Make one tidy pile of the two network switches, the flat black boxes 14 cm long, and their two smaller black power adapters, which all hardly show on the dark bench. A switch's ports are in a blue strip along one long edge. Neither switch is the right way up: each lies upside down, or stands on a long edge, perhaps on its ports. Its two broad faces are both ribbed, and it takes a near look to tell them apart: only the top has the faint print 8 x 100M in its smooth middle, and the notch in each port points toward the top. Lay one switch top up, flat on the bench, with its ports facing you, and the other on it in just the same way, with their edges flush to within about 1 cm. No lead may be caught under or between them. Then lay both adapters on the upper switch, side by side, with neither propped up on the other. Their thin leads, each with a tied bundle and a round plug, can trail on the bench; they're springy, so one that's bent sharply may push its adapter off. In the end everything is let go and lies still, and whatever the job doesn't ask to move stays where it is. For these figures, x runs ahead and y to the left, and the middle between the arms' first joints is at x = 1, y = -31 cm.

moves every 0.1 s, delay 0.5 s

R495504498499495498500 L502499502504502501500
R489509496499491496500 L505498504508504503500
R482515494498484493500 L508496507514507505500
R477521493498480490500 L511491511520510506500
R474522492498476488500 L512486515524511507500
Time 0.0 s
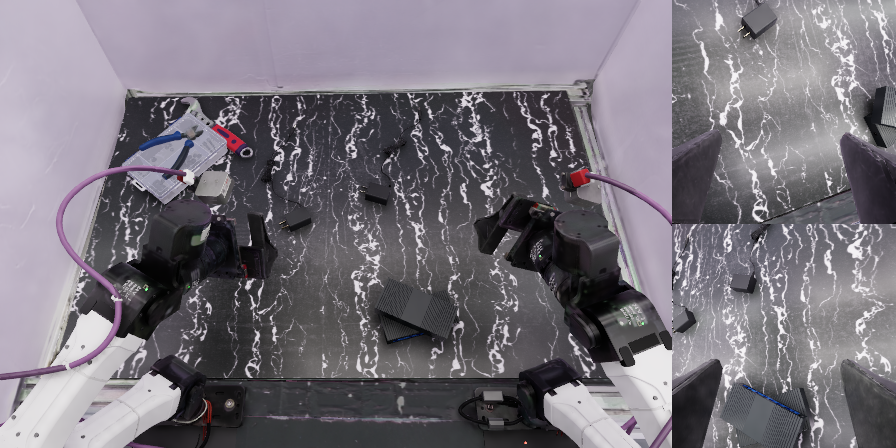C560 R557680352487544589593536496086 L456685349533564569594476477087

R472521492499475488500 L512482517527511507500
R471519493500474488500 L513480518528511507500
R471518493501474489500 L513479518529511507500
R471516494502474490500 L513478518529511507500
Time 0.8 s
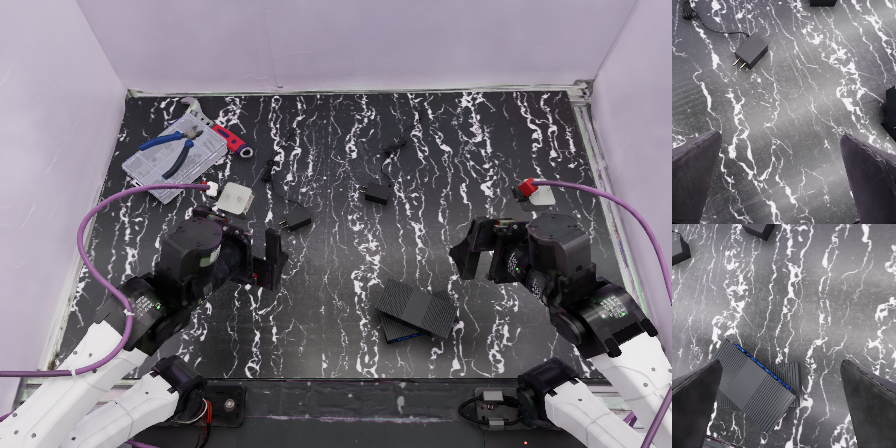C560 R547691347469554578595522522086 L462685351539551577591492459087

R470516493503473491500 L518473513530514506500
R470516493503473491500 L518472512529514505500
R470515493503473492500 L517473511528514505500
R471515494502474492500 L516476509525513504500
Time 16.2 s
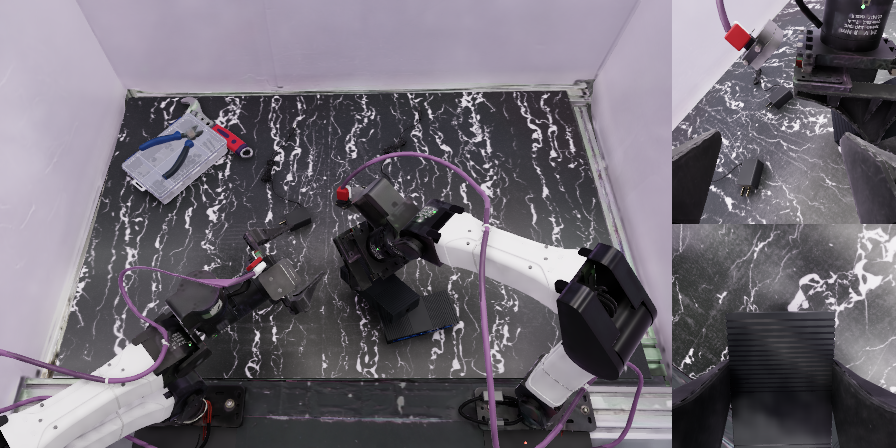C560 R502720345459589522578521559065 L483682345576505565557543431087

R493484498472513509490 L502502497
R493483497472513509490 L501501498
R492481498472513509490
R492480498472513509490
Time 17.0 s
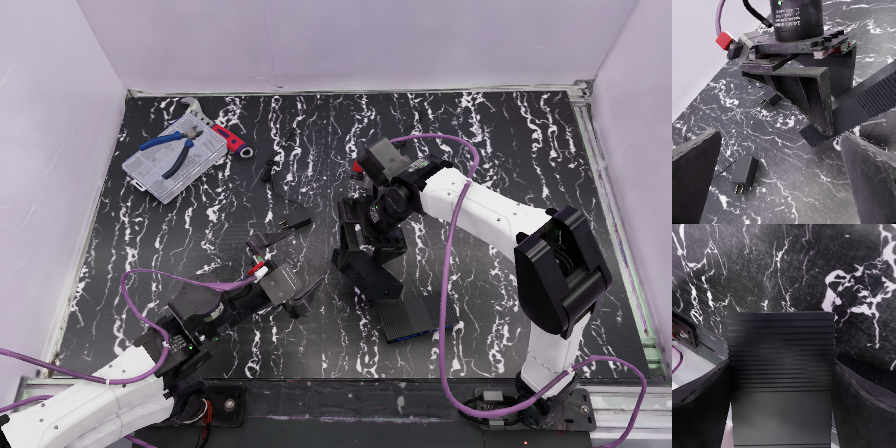C560 R497718350452587495585548519065 L483684344576506564556543429087

R492476499471514510490
R491475500471514510490
R491474500470514511490
R491474502470514511490
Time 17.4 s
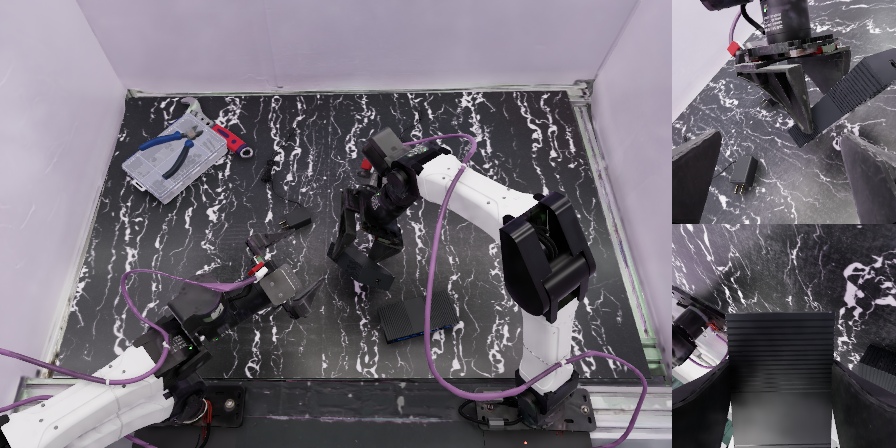C560 R495717353445582483584555496065 L483684343577506564556543429087

R492474502470514511490
R492473503472514511490
R493473502477511510490
R493473503479511511490
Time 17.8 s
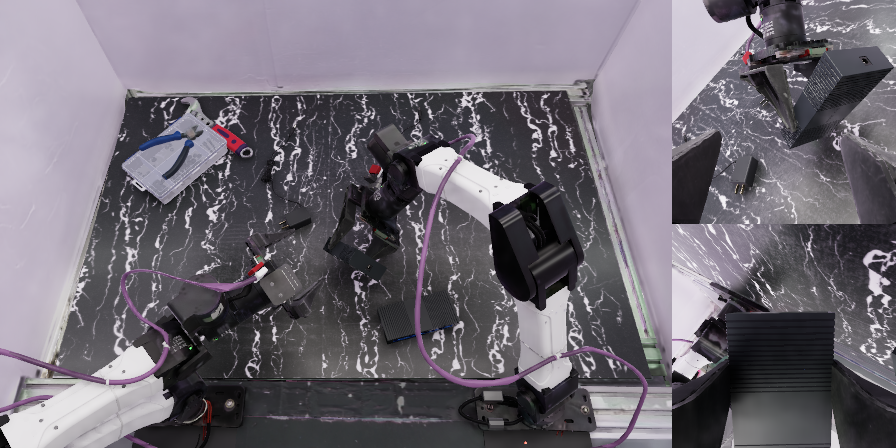C560 R493716355438574473578556472065 L483684343577506564556543429087

R494475504478511511490
R496479503482508510490
R498482502482507509490
R498483502483507509490
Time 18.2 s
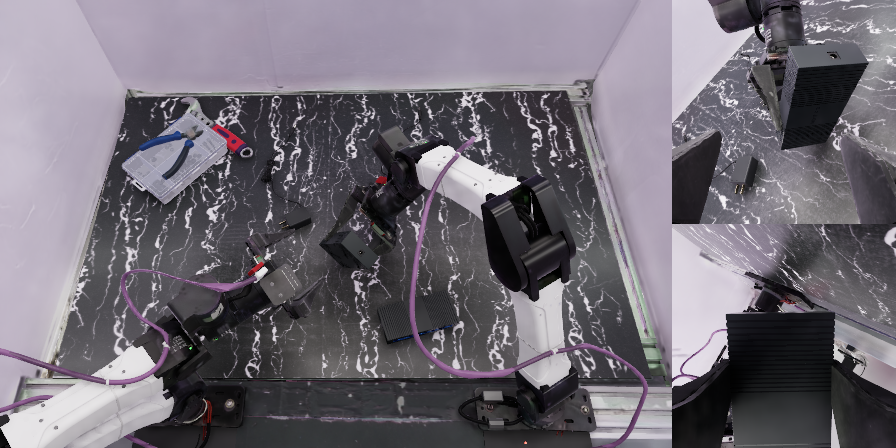C560 R491714356431564466571550450065 L483684343577506564556543429087

R500483500485505508490
R501484500489504507490
R502483500492502507490
R503484499493501507490
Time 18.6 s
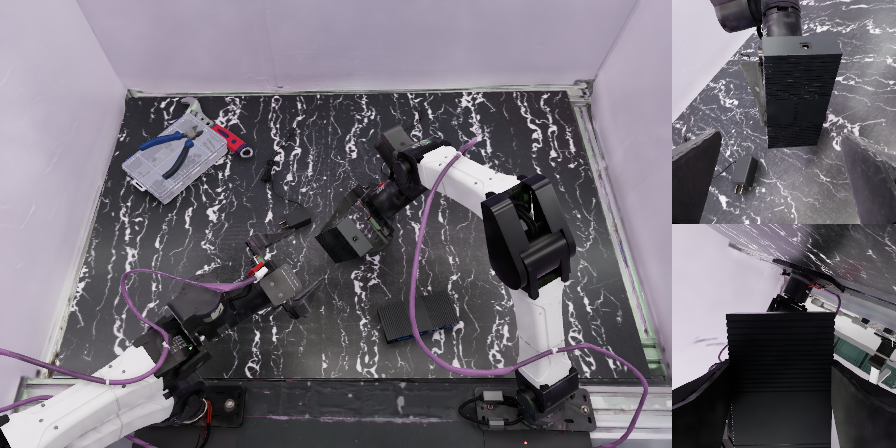C560 R488711358425556465563546437065 L483684343577506564556543429087

R503485498494501506490
R503485498494501506490
R503487498494501505490
R502488497496500505490
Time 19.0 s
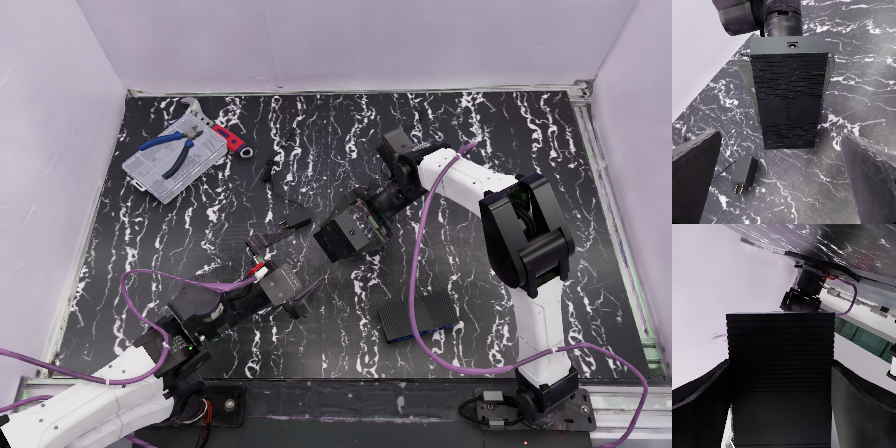C560 R487711359422552465559541431065 L483684343577506564556543429087

R501490496497499504490
R500493496
R500495497
R501497498
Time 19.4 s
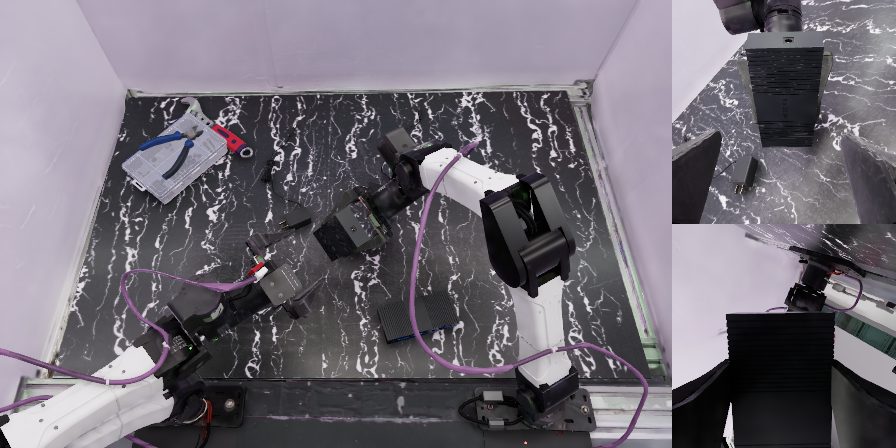C560 R488710359421550464557541429065 L483684343577506564556543429087

R500498499
hold
hold
hold
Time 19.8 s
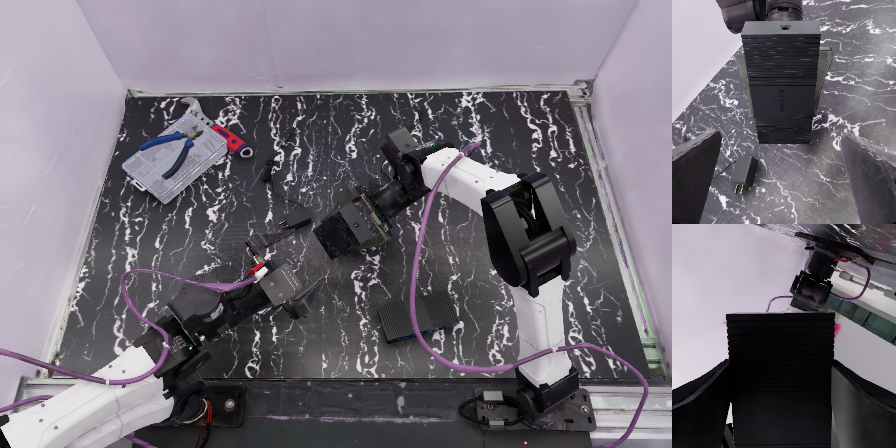C560 R488708359419545463556541428065 L483684343577506564556543429087

L505501506499500500500
L511502511498501500500
L518502517
L521499520498502499500
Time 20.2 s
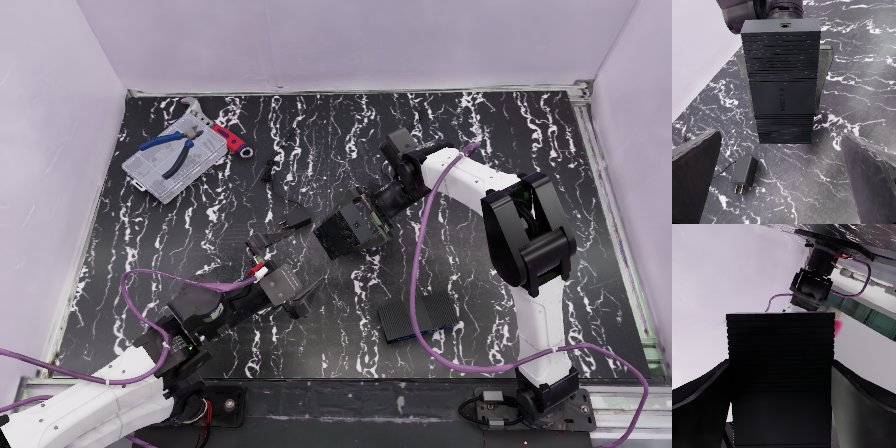C560 R488707359419545462556540427065 L483684343577506564556543429087

L519489519501501496500
L517476519503501493500
L515465518506500491500
L513466518506500491500
L511472516505499493500
L508476514504499494500
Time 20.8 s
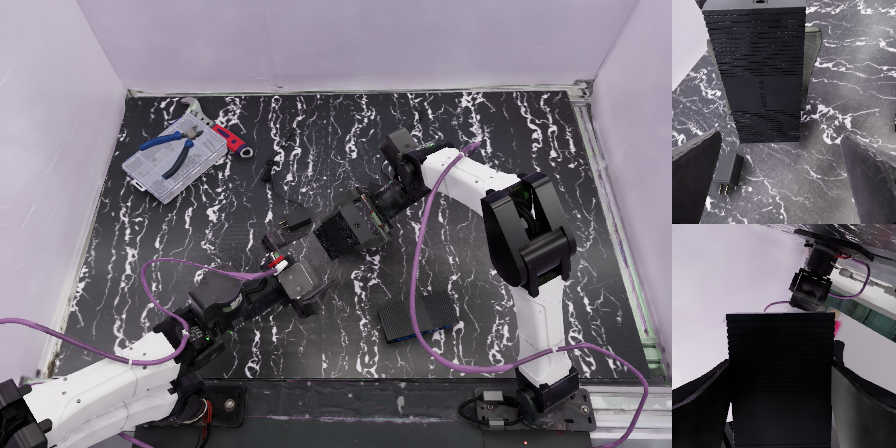C560 R488707359419545462556540427065 L488693347577516561551542425087

L508477513504499495500
L508477513504499495500
L509478514504499495500
L508479513504499495500
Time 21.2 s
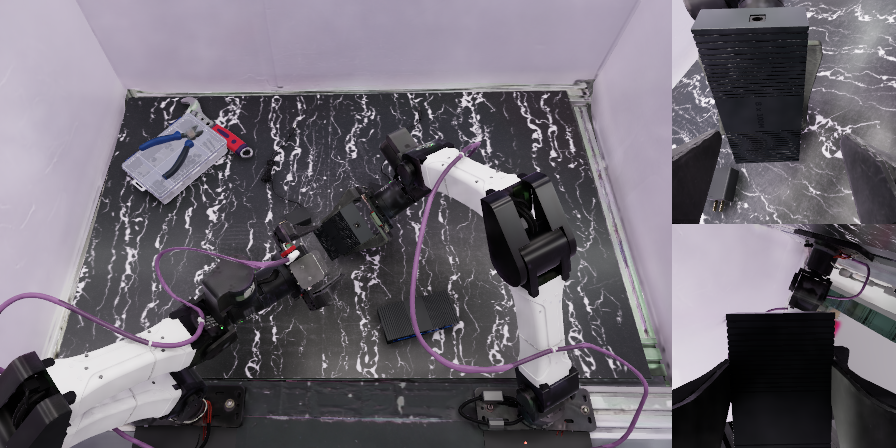C560 R488707359419545462556540427065 L492692350579514560551540424087

L506479511504499495500
L504478509504499495500
L503478508504499495500
L503478508504499495500
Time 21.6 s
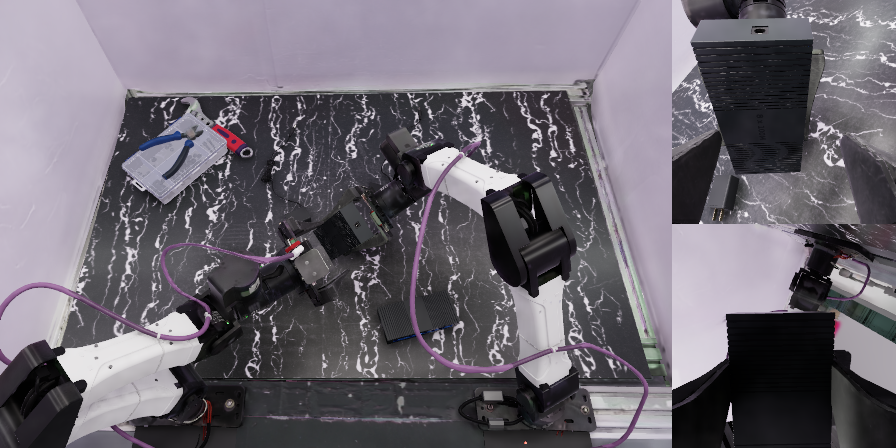C560 R488707359419545462556541428065 L494692351579514560551540424087

L503479508504499496500
L502484506503499497500
R500502499 L500494503
R500502499 L498505500
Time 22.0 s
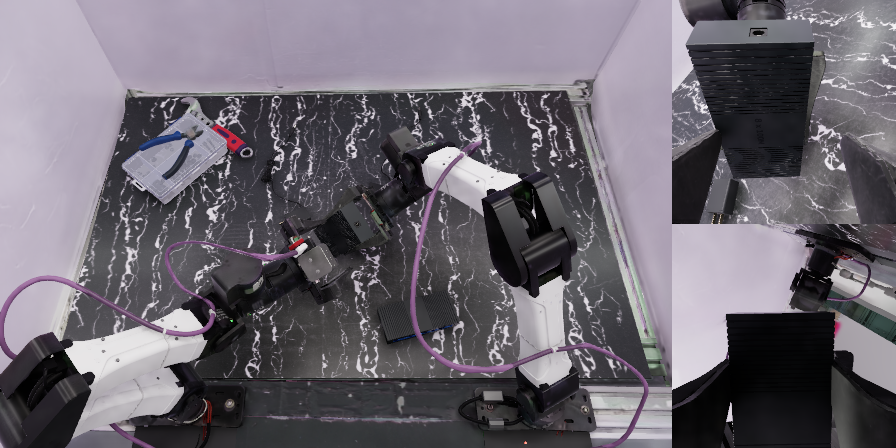C560 R488707359419545463556541428065 L495692352579514560551540424087

L498508499
L498508499
L498508499
L498508499
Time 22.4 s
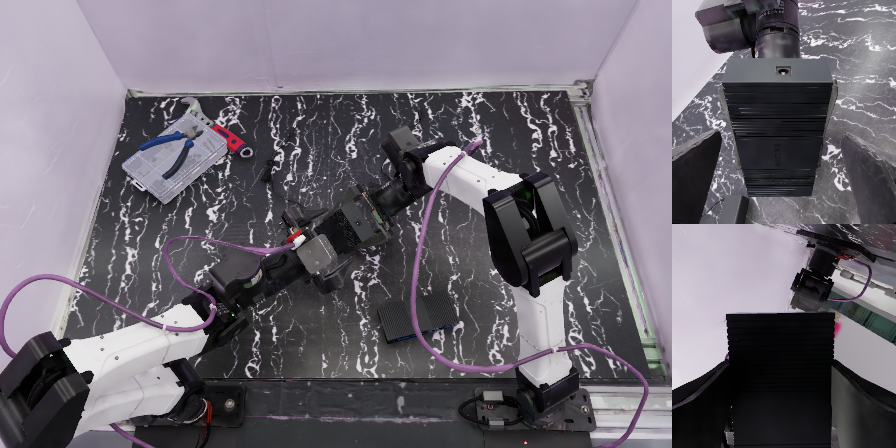C560 R488707360419545463555541428065 L496685354579507561554541426087

L498508499
L498507499
L498507499
L499505499
L499504499
L499503500
L499502499
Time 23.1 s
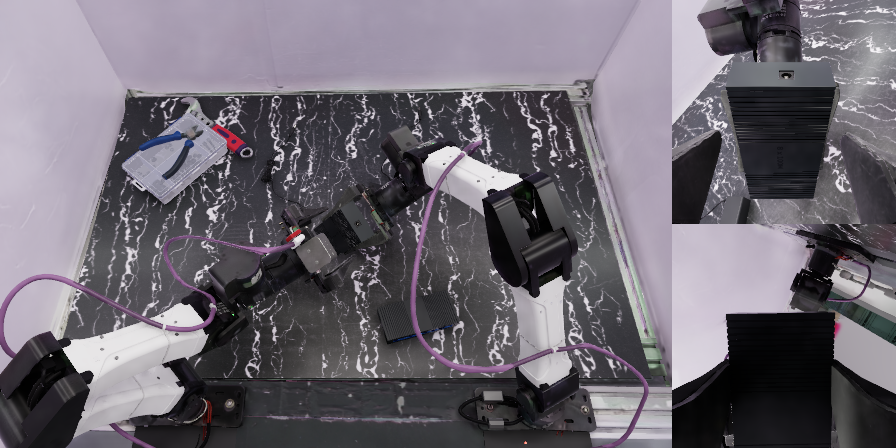C560 R488707359419545463555541428065 L496685354579507561554541426087

hold
hold
hold
hold
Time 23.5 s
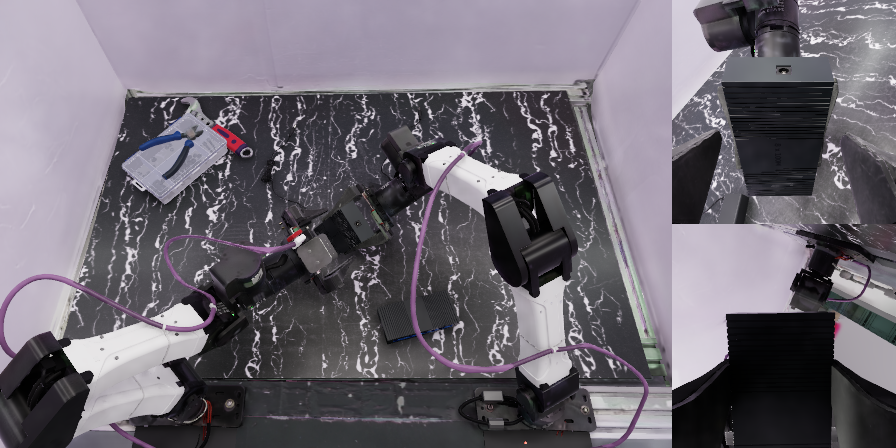C560 R488707359419545463556541428065 L496686354579508561553540426087

hold
L504499502
L507499504
L509499506
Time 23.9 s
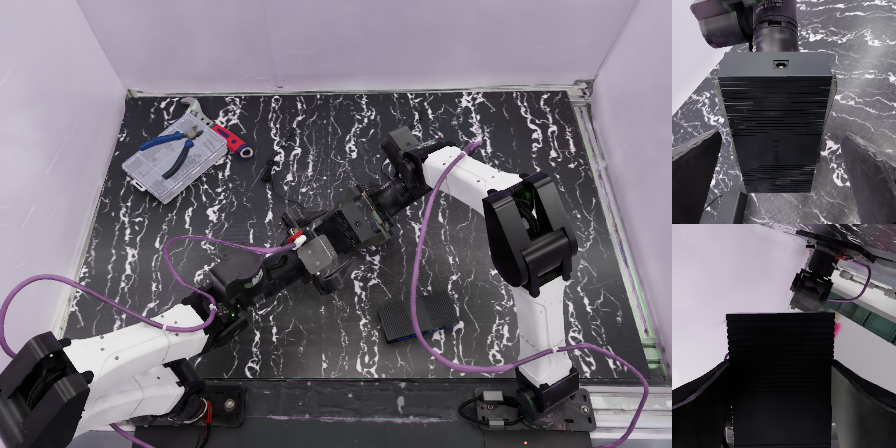C560 R488707359419545463556541428065 L496686354579509561553540426087

L509497506
L509491507502501498500
L511485508504501496500
L513484509504501496500
L514482509504501496500
L512479508505501495500
L510476507505500494500
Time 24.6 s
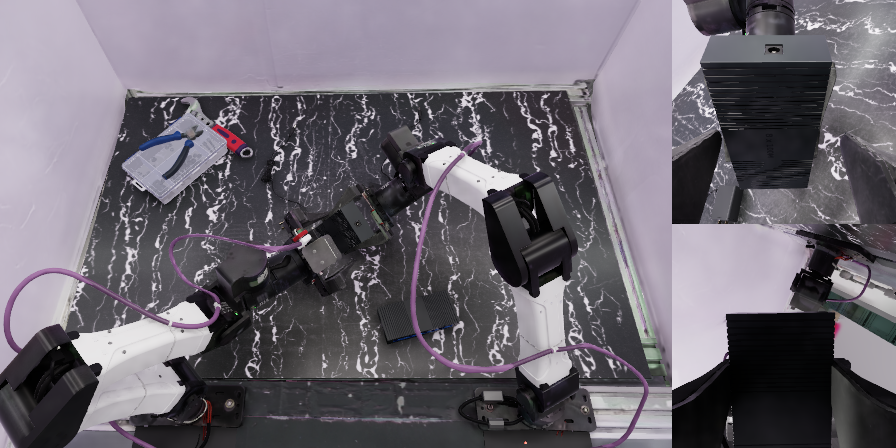C560 R488707359419545463556541428065 L497690355578513561552540425087

L508477505505500495500
L508479505504501495500
L508480504504501496500
L508480504504501496500
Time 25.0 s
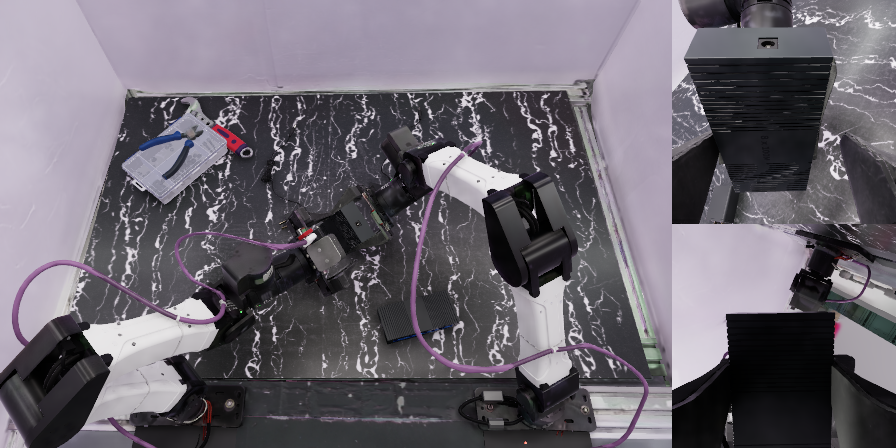C560 R488707359419545463556541428065 L498692356578515561552540424087

L507482504504501496460
L505489502503501497460
L503497500501501499460
L501498500501500499460
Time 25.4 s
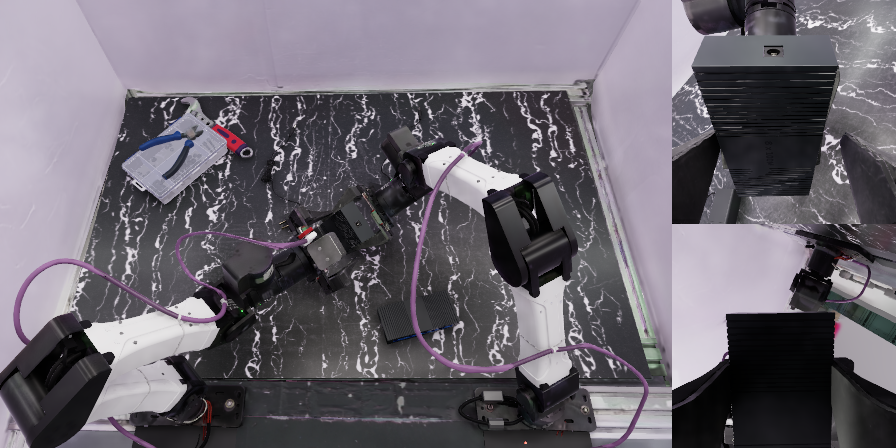C560 R488707359419545463556541428065 L498691357578514562553540425087

L501498500501500499460
L501498500501500499460
L501497500
L501497500
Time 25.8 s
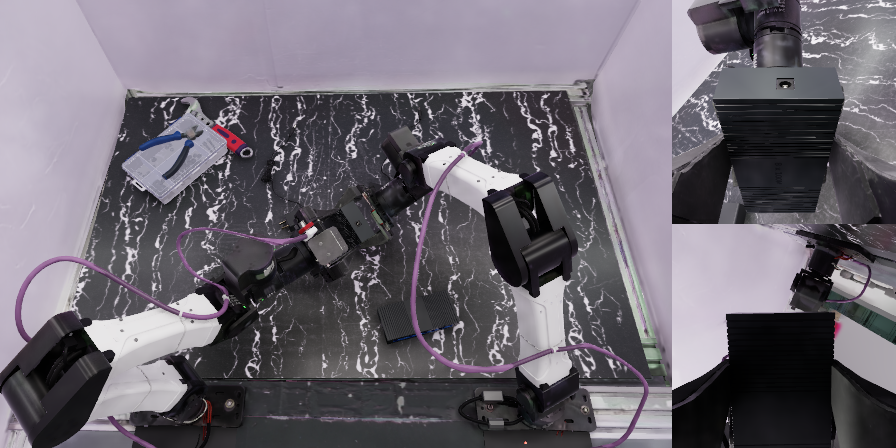C560 R488707359419545463555541427065 L500687357578509561553540426065

L501497500
L501497500
R499500499500500500522 L500497500
R499499499500500500522 L500497500
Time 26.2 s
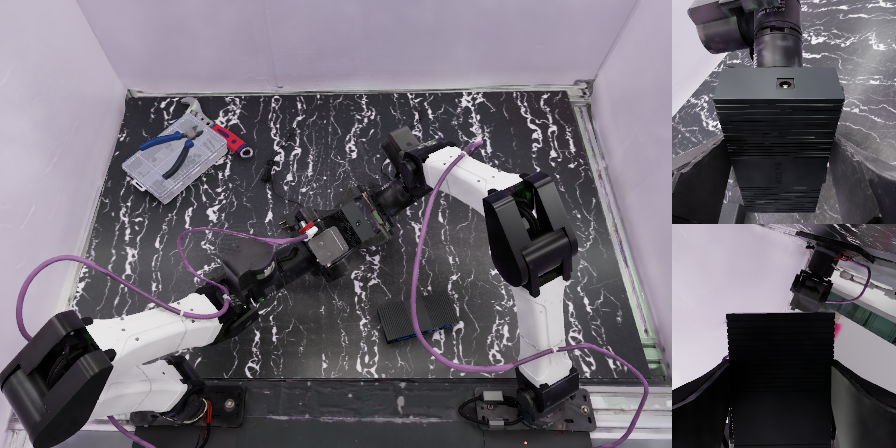C560 R489707360419545463555541427065 L500687358578509561553540426065

R499499499500500500521 L500497500
hold
R502500502
R503500503 L499502500
R502499502
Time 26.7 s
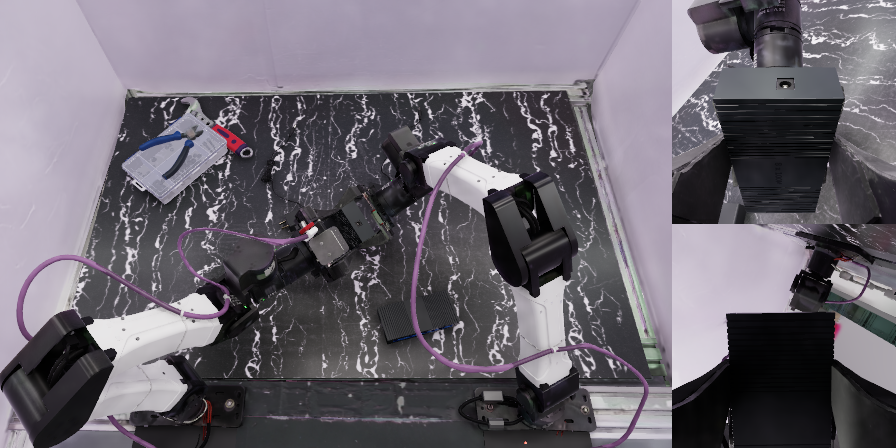C560 R488707359419545463556541428075 L500687358578509561554540426065

R509494505
R517490509
R527484514 L500507500496501506490
R533478519 L501512501494502510490
R534479519503500501500 L503518502490503516490
R533484515503500501500 L504523501487505521490
R531492513508501501500 L504531499485506525490
